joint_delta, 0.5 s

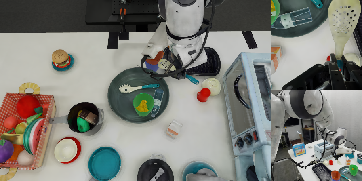R joints -9 25 19 -117 5 142 -55, 590 131 147, -1 19 -98, -86 50 10, 11. Camera 964 -36 756, -45 -1 -89, 0 100 -1

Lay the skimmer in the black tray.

R466443633298604666246489
